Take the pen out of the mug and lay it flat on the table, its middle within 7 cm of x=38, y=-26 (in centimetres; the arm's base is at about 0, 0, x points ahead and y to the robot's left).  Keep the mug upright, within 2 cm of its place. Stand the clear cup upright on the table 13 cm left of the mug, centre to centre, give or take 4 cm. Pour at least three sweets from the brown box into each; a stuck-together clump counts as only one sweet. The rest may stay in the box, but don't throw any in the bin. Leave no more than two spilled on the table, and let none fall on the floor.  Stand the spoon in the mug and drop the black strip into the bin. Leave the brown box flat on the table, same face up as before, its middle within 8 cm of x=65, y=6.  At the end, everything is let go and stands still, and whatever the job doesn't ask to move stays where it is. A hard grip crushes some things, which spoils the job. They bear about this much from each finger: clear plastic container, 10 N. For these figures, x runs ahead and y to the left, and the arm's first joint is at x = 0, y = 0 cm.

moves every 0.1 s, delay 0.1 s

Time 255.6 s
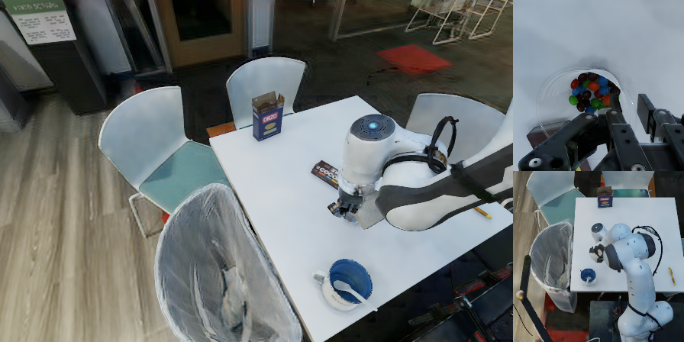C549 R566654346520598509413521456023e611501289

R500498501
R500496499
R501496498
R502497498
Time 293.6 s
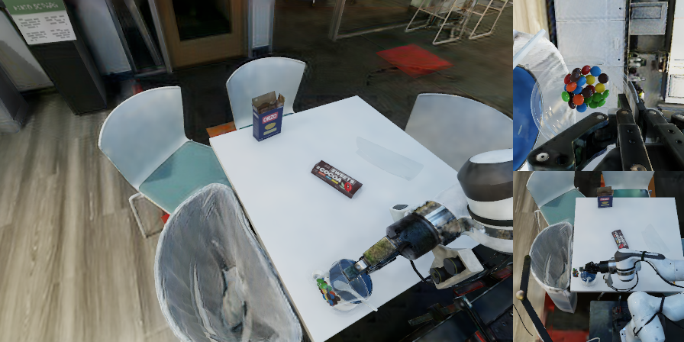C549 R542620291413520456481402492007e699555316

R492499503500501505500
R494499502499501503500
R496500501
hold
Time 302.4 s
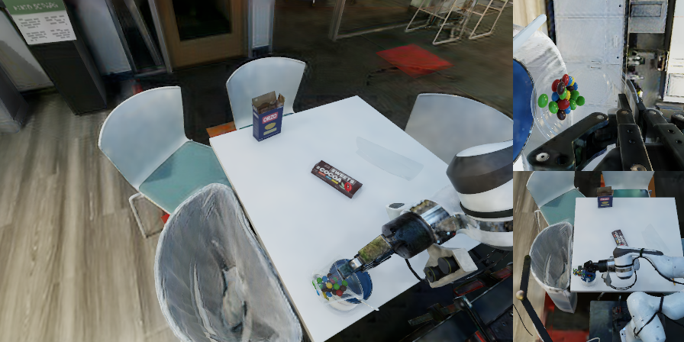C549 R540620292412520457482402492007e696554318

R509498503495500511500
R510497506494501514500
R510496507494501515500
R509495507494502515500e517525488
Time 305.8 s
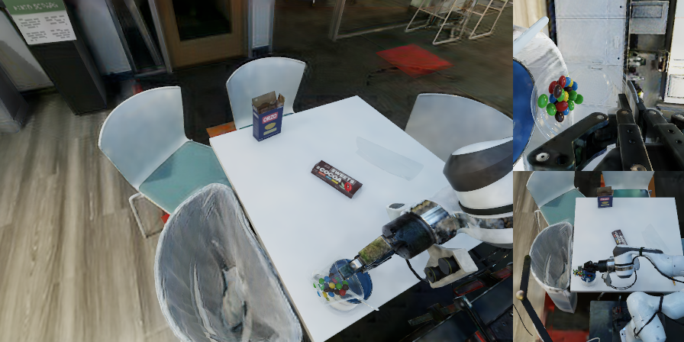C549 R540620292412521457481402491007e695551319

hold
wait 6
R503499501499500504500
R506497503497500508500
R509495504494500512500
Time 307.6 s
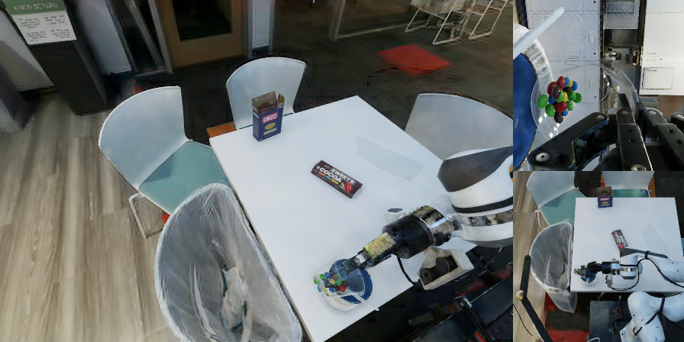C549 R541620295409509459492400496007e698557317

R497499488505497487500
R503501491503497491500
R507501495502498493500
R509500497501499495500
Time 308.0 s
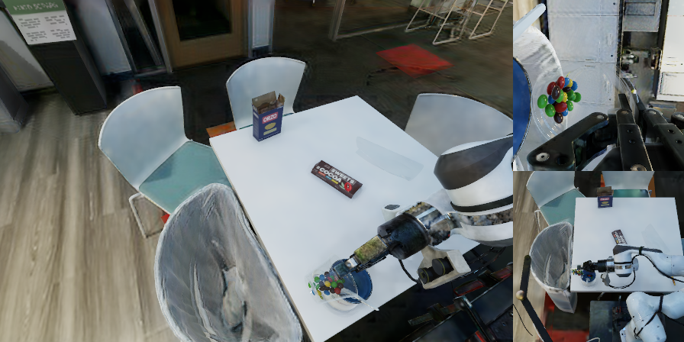C549 R538620292411518457485402491007e693553320

R508499497500500496500
R507498497500500496500
R506497497500499497500
R505497499
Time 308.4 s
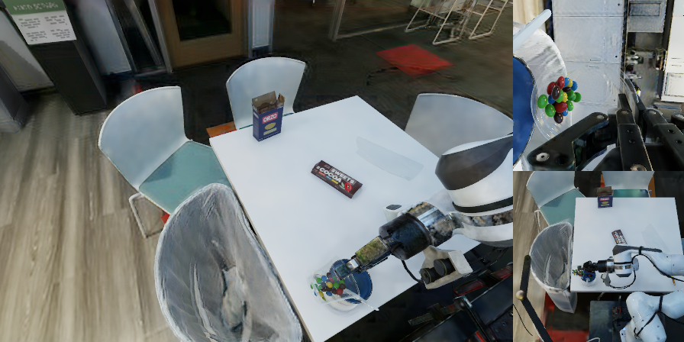C549 R539621292412520457482402491007e693551320

R504498500
R503499501
R501499500
hold
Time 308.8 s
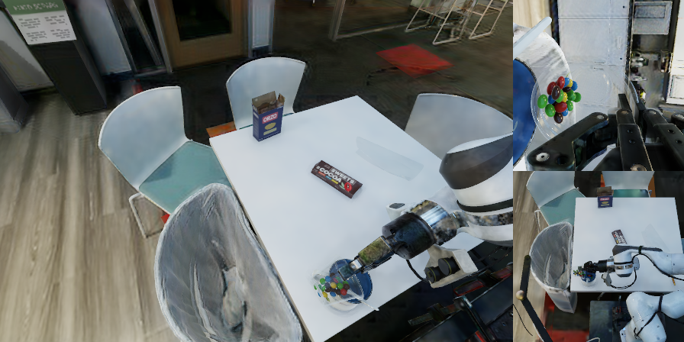C549 R540620292413523457480403490007e693548319

R498498500
R498498500
R498498500
R498499501
R498499501
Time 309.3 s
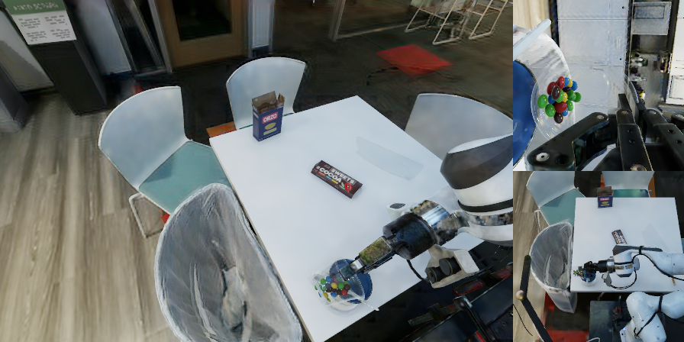C549 R541620291413522456480402490007e693548319

R498500502
R498500502
R498500502
R498500502
R498501501
R499501501
hold
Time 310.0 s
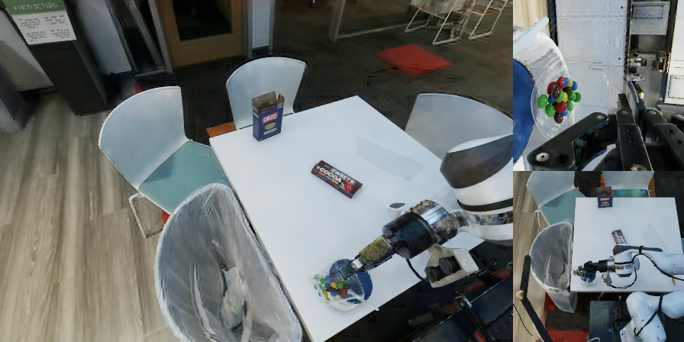C549 R540620292413521456481402491007e693548319

hold
hold
hold
hold
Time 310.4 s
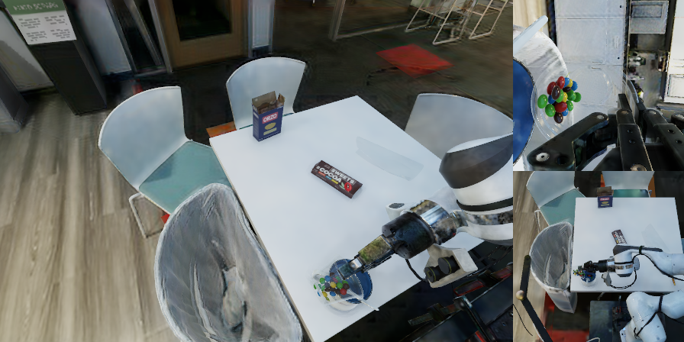C549 R540620292412521457481402491007e694549319

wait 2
R503499501498500505500
R507497503496500510500
R510496505493501514500
R512495508492501516500
R511495508492502517500
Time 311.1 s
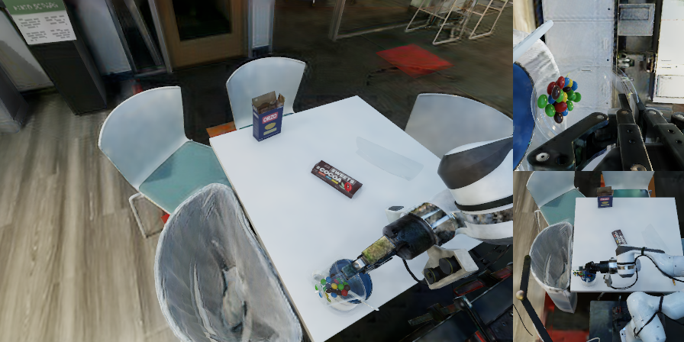C549 R543620292411510455491400496007e697552317

R510495508492501518500
R501497503497501507500e503509498
R493499498503500496500e491490506
R486499493507499487500
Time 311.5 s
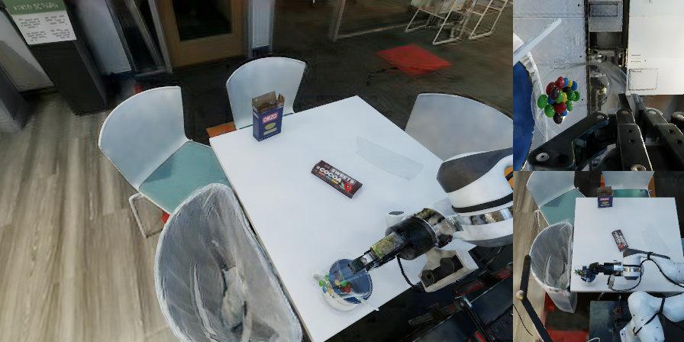C549 R545619295410497457502400502007e700557315

R483501489510498481500
R487503486509497480500
R492505485508497481500
R499506488505497485500
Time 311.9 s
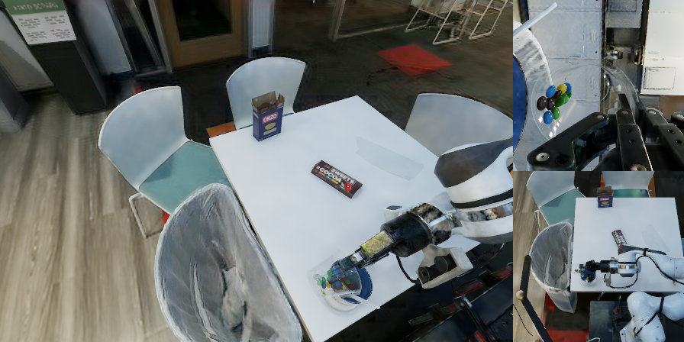C549 R539618294410511458490401494007e696554318

R503506492503498489500
R506506495502499492500
R506505496501499493500
R506504496501499494500
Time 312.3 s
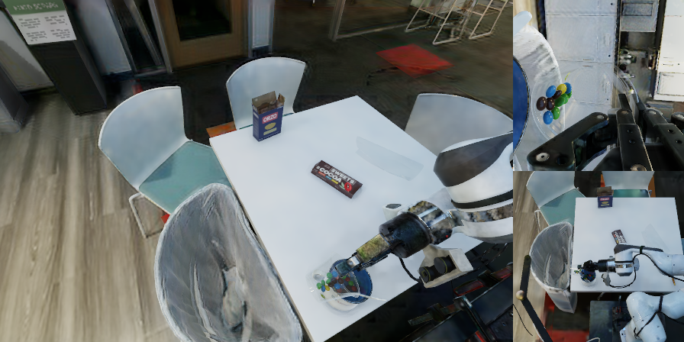C549 R539619293411516457486401492007e693551319

R505503495501499494500
R505502496501499494500
R503501496501499496500
R501501498
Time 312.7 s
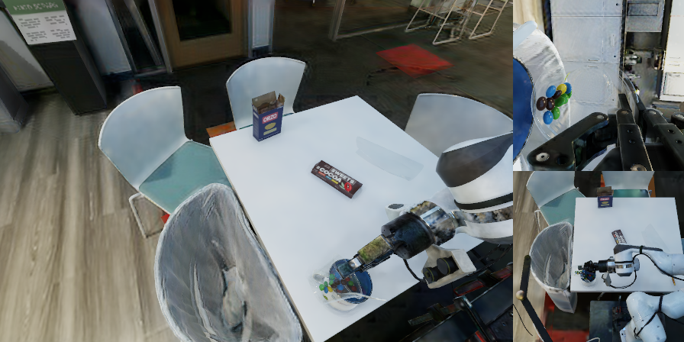C549 R540620292412520457482402491007e693548319

hold
hold
hold
R498500502
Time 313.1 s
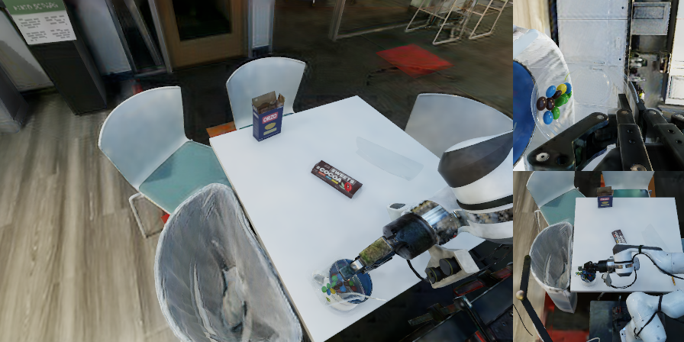C549 R541620291413522456480402490007e692546319

R498500502
R498500502
R498500502
R498500502
R498500502
R498500502
R499499501
hold
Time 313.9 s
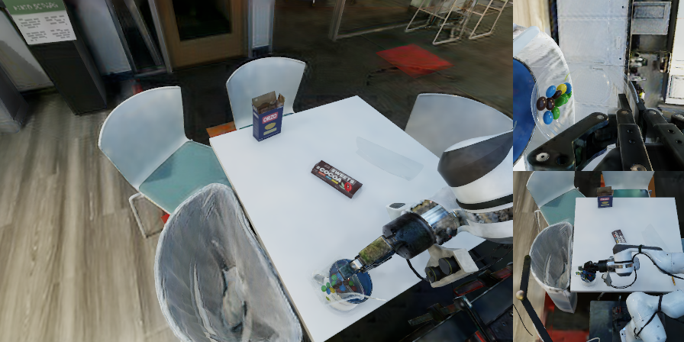C549 R540620292413522457480402490007e692546319

hold
hold
hold
hold
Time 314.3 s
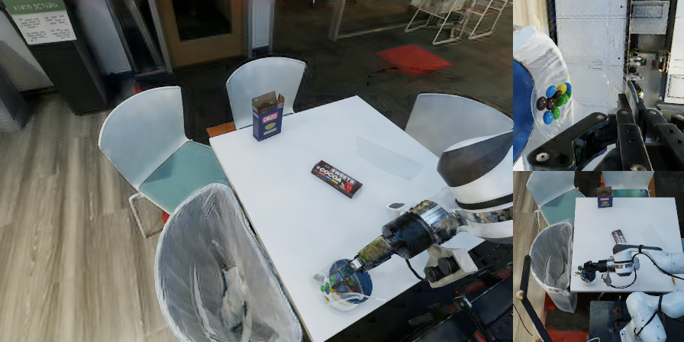C549 R540620292412521457481402491007e692547320

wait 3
R500499502
R499498504
R497496509501500499500
R495494513501500498500
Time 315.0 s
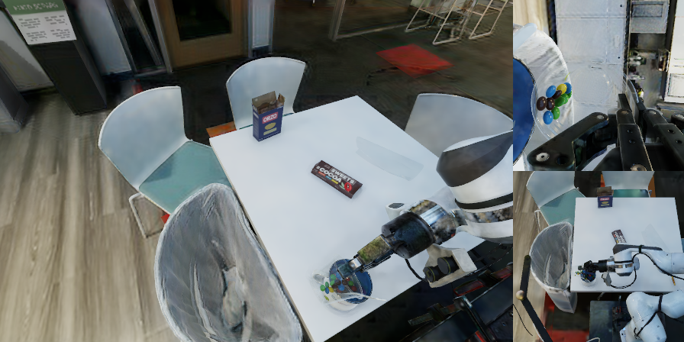C549 R540620293412521457481402491007e692547320

R494492521501500497500
R493490527501499496500
R497493535502498495500
R500495540502497494500
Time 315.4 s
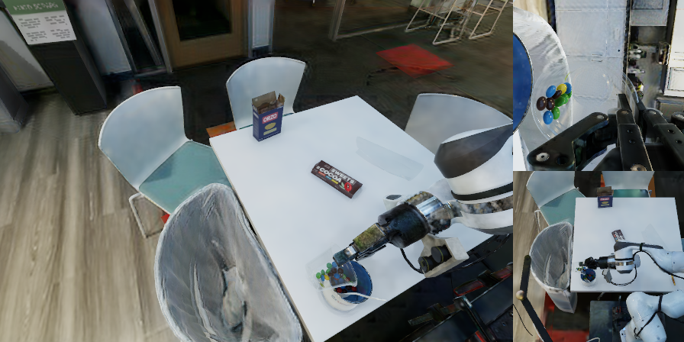C549 R538618299411521460481402491007e692545320

R505499543502496493500
R509501544502496493500
R516504543502495493500
R522507541502495493500
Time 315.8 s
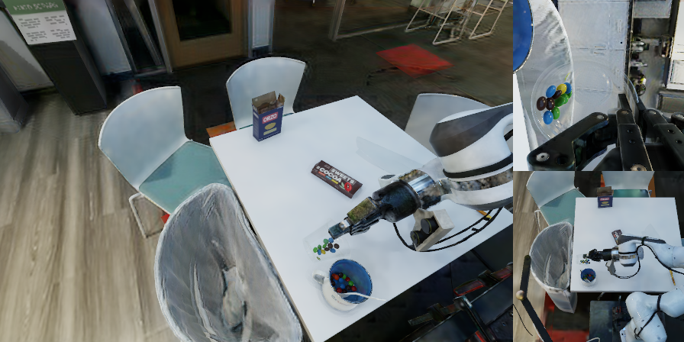C549 R539617313411523461479403490007e689538319

R529510538502495493500
R534511535502496493500
R540511531501496493500
R545510527501496494500
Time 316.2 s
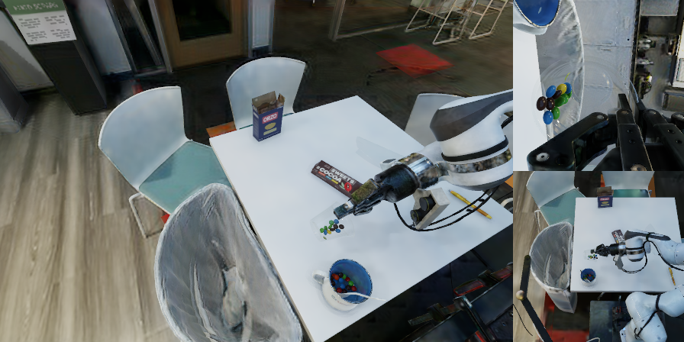C549 R547620327412527461476404488007e689531317

R548509525500496494500
R550509524500496494500
R550508523500497494500
R549508523500497494500
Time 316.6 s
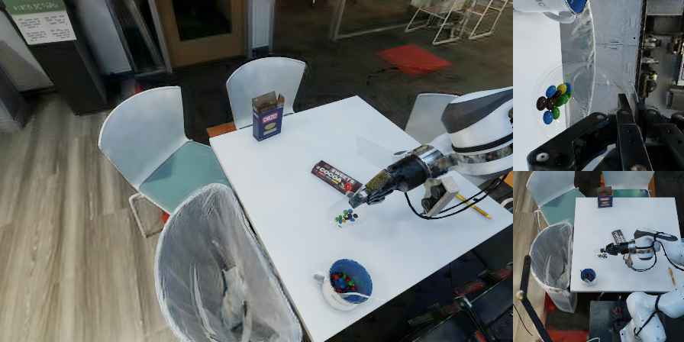C549 R558623335413529461475404487007e692528314

R548508522500496495500
R548509522500496495500
R546511521500496495500e498486494
R544512520499497495500e497488496
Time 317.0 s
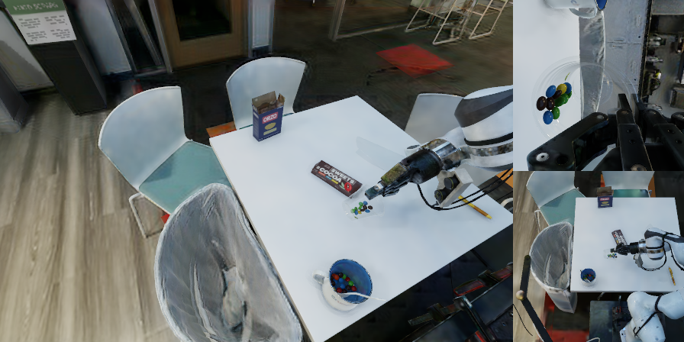C549 R573627345413530461473405486007e695527312

R540516517500496495500
R536519515500496495500
R531522511500496496500
R525524509500496497500
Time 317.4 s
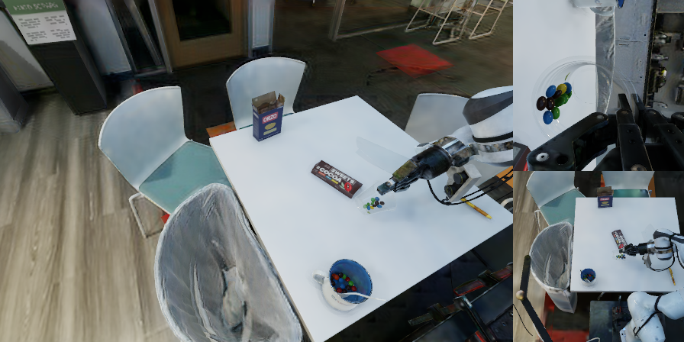C549 R583631350413532462471405487007e696527311

R518525506500496498500
R513525504500496499500
R508523502500496499500
R506520501500496500500
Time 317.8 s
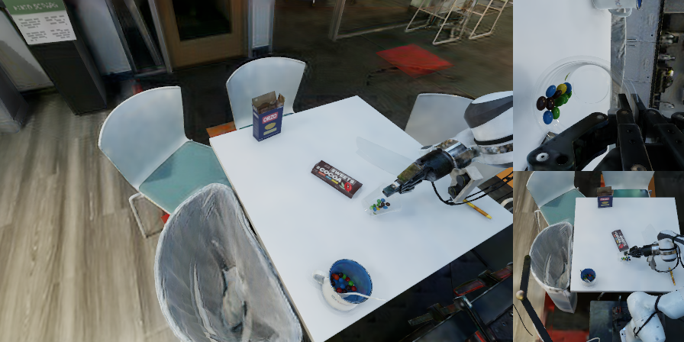C549 R590639353414534461469406486007e697530312

R504515500500496500500
R503510499500496500500
R501506498500496500500
R500504497500496499500
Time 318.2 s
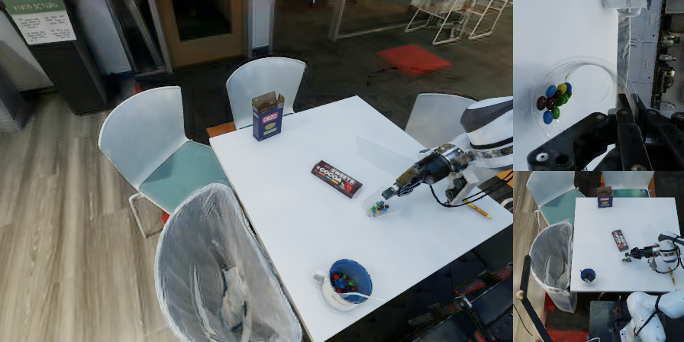C549 R591642354414534461469406486007e697533314

R500503497500496499500
R500502496500496499500
R501502496500496499500
R501502497
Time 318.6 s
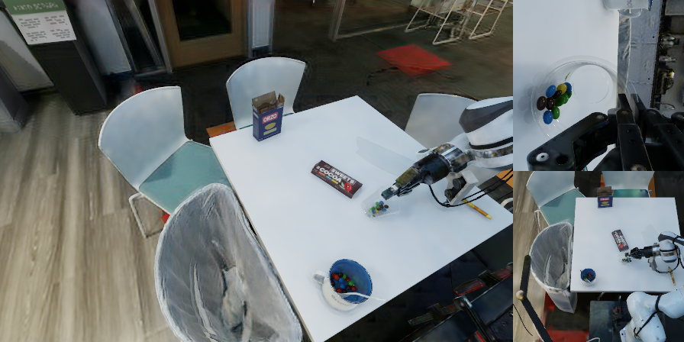C549 R591643354415534460469406485007e696533314

R501501498
hold
hold
hold
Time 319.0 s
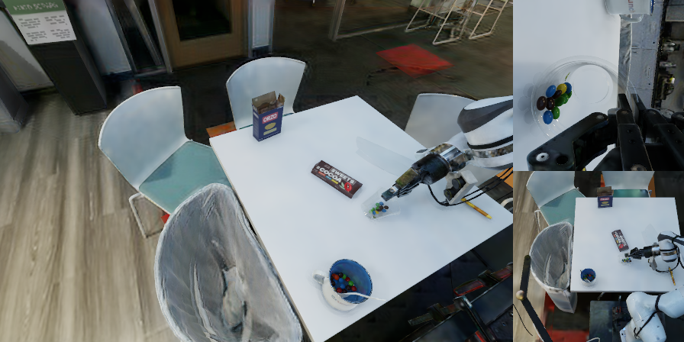C549 R591643353416534458469406485007e695533314

hold
R500501500
R500502500
R499504499500501498500
R498505499
R497505499502501496500
R496506499503501495500
R495505499504501493500
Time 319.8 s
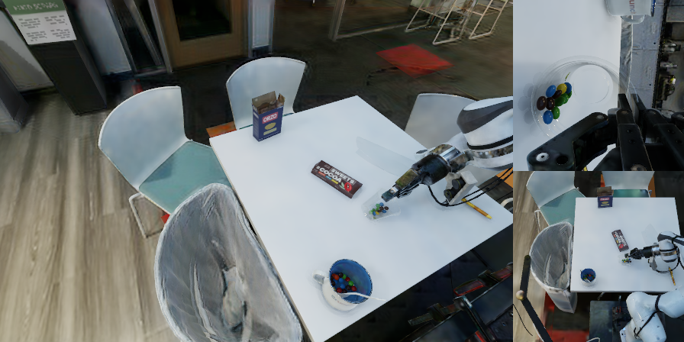C549 R591644353416535458469406485007e695533315

R495504497504501491500
R496502495504501490500
R497500494505500489500
R498498494504500491500
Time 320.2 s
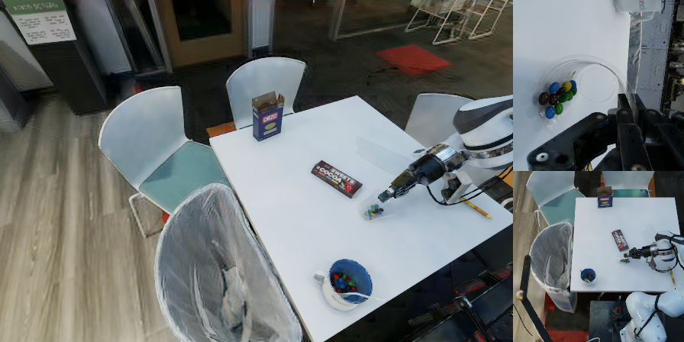C549 R589646354418540459464408482007e693532315

R500497495503501492500
R501498495503501494500
R502499496502501496500
R502499496502502497500
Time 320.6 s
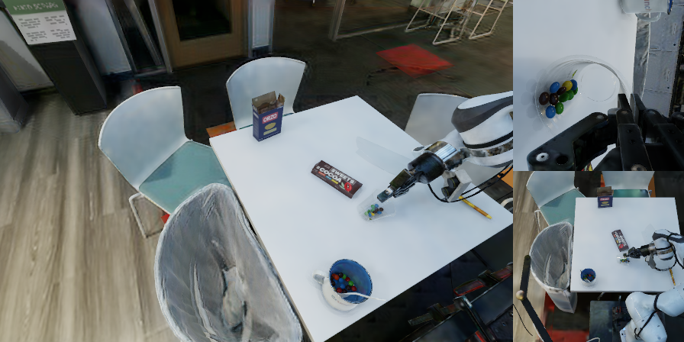C549 R589645353420544459460410480007e691529315

R502499496502502497500
R501498496501501497500
R501496497
R501496499
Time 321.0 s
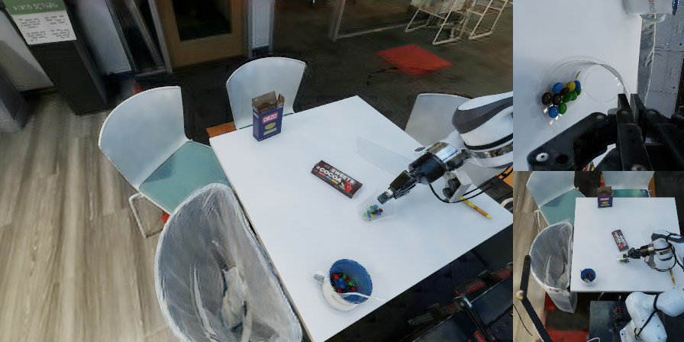C549 R589646352421547460458412479007e691527315

R501497501
hold
hold
hold
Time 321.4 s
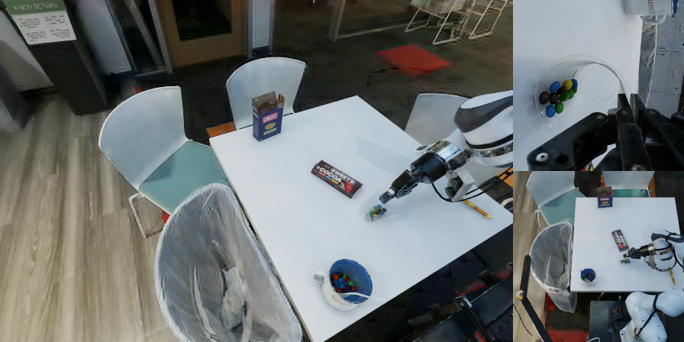C549 R589645352422548461457412479007e691526314

R498500501
R498500501
R498500501
R498501501
R498501501
R498501501
R498501501
R498501501
R498501501
R499500501
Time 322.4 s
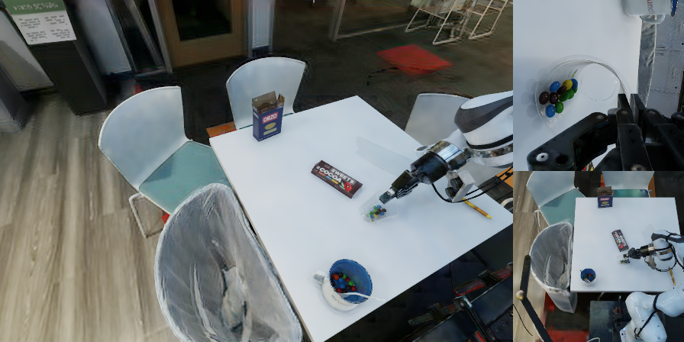C549 R589645352421548461457412480007e691526314

R499500502
R500500502
R500500503
hold
hold
